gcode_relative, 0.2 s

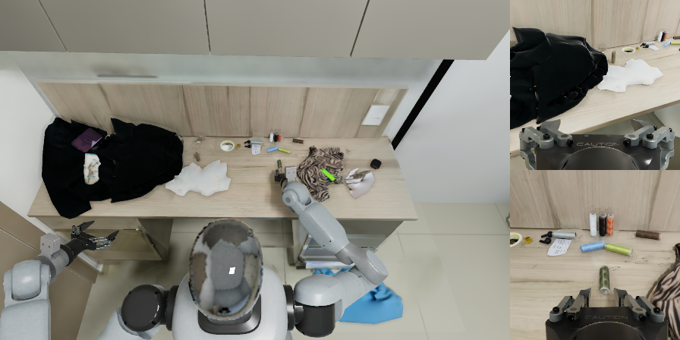R 647 -192 48, 80 7 -60, 8 -100 -1, 35. L 298 460 200, 77 -28 -58, -35 -94 -1, 101. Camera -137 -37 1195, 56 -2 -83, -1 -100 2

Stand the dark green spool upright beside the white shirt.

T1 G91 G1 X5.4 Y-0.4 Z-3.0 A-0.5 B0.5 C-0.4 S34.4
